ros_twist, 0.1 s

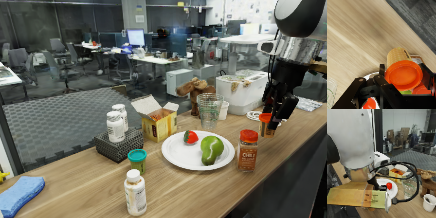R 437 -144 119, 17 11 -98, -59 81 -1, 50. Camera 289 432 376, 63 -68 -37, -74 -67 -4

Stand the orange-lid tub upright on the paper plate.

twist: {linear: {x: 0.016, y: -0.016, z: 0.010}, angular: {x: 0.00, y: 0.00, z: 0.00}}
gripper: {position: 0.010}
